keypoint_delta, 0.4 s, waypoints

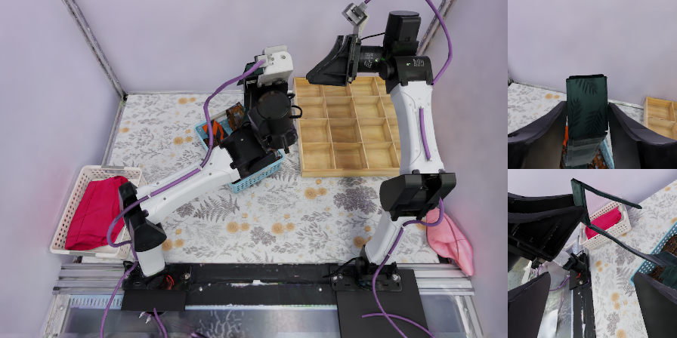R 126 503 538, -100 3 8, 8 59 80, 83. L -2 490 522, -24 -9 97, 97 1 25, 40. Camera 960, -2 87 50, 100 2 0

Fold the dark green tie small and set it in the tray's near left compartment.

R500501500501477523499521479 L497479498487483495518483503
